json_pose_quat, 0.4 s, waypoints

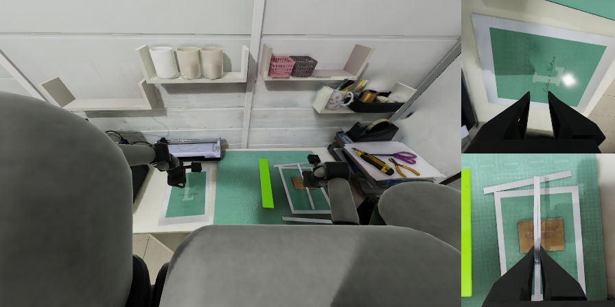R 455 -312 56, 44 -3 -90, -7 -100 0, 9. L 432 279 67, 2 -8 -100, -97 -26 0, 32. Base. Camera 64 59 646, 70 -1 -72, 0 -100 1
{"right": {"position": [0.455, -0.312, 0.056], "rotation": [0.010, 0.974, -0.034, 0.225], "gripper": 0.009}, "left": {"position": [0.432, 0.279, 0.067], "rotation": [0.023, 0.792, -0.609, 0.033], "gripper": 0.032}, "base": [0.000, 0.000, 0.000]}

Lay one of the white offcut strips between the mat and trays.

{"right": {"position": [0.475, -0.447, 0.040], "rotation": [0.008, 0.974, -0.007, 0.226], "gripper": 0.006}, "left": {"position": [0.432, 0.279, 0.066]}}
